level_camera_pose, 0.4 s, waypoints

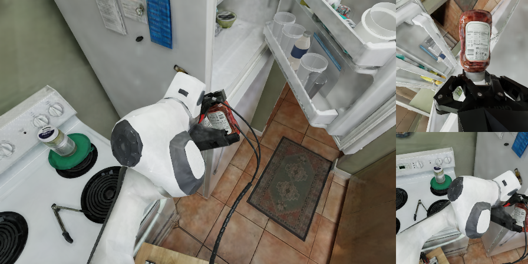R 41 435 405, 43 50 75, -83 55 11, 53. Camera 878, 0 84 55, 100 0 0
R510609351543550575417555511053

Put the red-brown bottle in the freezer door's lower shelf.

R545595356569519569430543558013
